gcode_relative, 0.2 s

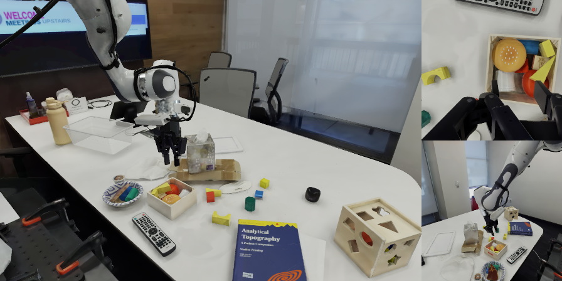R 561 20 178, -20 -21 -96, -7 98 -20, 46. Camera 35 -599 642, 69 58 -43, 64 -77 -1

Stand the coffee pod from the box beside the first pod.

G91 G1 X5.5 Y0.2 Z-23.0 A-0.2 B1.0 C0.0 S46.4
